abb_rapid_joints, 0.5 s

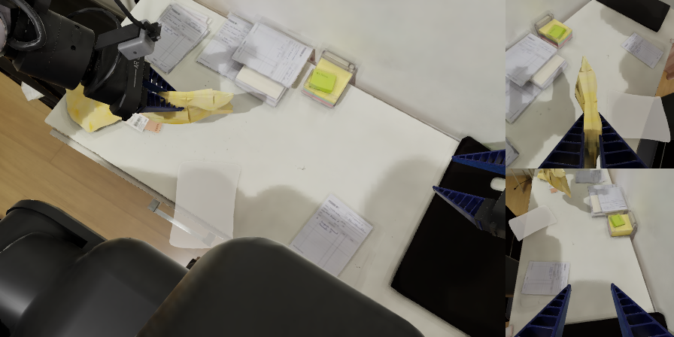R joints -51 -68 9 -101 -113 90 -132, 379 -161 204, 7 72 -69, 99 -10 0, 54. L joints 27 76 42 -125 122 68 129, 286 259 148, 32 -68 -66, -83 -54 15, 16. Camera 139 25 699, 20 12 -97, 51 -86 0
T_ROB_R: MoveAbsJ [-50.5,-68.4,8.7,-100.9,-112.7,90.0,-131.8], vmax, fine, tool0;
T_ROB_R: g_MoveTo 54.2;
T_ROB_L: MoveAbsJ [27.4,75.6,42.4,-125.2,121.9,68.1,129.1], vmax, fine, tool0;
T_ROB_L: g_MoveTo 16.4;

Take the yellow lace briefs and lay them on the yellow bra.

T_ROB_R: MoveAbsJ [-50.7,-68.7,9.1,-101.0,-112.9,89.6,-131.8], vmax, fine, tool0;
T_ROB_R: g_MoveTo 54.8;
T_ROB_L: MoveAbsJ [36.8,64.7,52.1,-120.9,124.4,77.5,129.9], vmax, fine, tool0;
T_ROB_L: g_MoveTo 0.0;
